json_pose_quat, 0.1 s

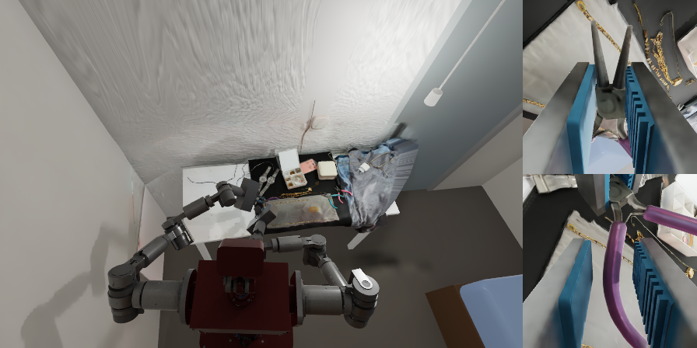R 442 -76 121, 74 -14 -65, 41 -68 61, 20. L 495 -53 108, 22 -56 -80, 85 -30 44, 14. Camera -122 -37 1321, 54 -1 -84, 2 -100 3
{"right": {"position": [0.442, -0.076, 0.121], "rotation": [0.223, 0.845, 0.334, 0.352], "gripper": 0.020}, "left": {"position": [0.495, -0.053, 0.108], "rotation": [0.311, 0.803, 0.505, -0.060], "gripper": 0.014}}

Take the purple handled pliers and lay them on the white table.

{"right": {"rotation": [0.223, 0.846, 0.334, 0.351], "gripper": 0.023}, "left": {"gripper": 0.000}}
